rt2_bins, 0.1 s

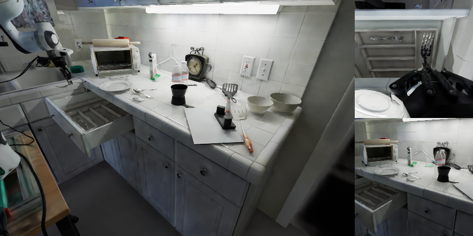R 419 482 40, 14 0 -99, -2 100 -1, 6. Camera 133 -776 419, 62 60 -51, 70 -71 1

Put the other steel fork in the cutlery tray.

0 130 129 106 128 128 128 255
